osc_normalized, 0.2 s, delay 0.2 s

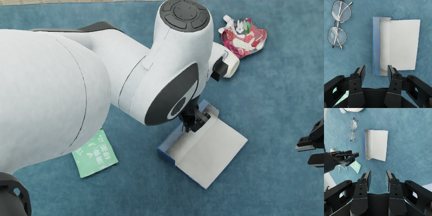R 334 -240 257, 24 51 -82, -55 -62 -55, 28. L 472 -35 116, 0 0 -100, -70 -72 0, 43. Camera 105 15 885, 45 -2 -89, -5 -100 0

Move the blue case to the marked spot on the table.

[0.002, 0.000, 0.002, 0.000, 0.000, 0.000, 0.34, 0.000, 0.000, 0.000, 0.000, 0.000, 0.000, 0.00]
